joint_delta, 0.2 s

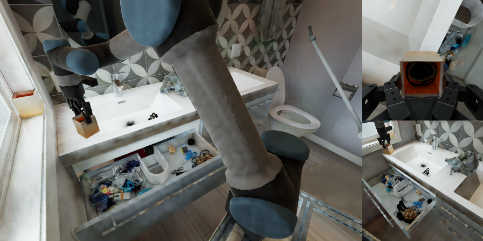R joints -155 -55 78 -112 -90 91, 584 417 122, -1 0 -100, -91 -41 1, 61. Camera -154 398 522, 71 -44 -55, -53 -85 0

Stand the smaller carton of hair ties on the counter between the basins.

R442456572471500473501
